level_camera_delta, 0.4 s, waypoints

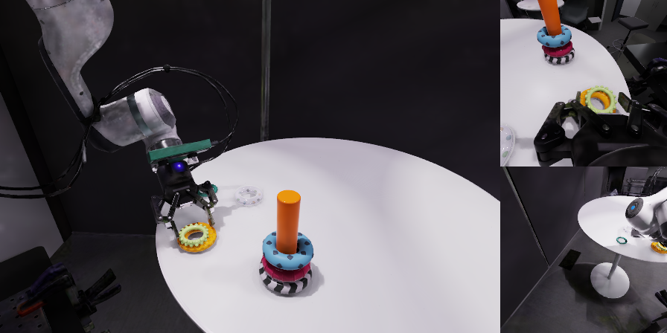R -130 441 508, 39 61 -69, -86 -3 -51, 79. Camera 481, -1 48 88, 100 2 0

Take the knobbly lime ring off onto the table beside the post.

R496507497505501500499
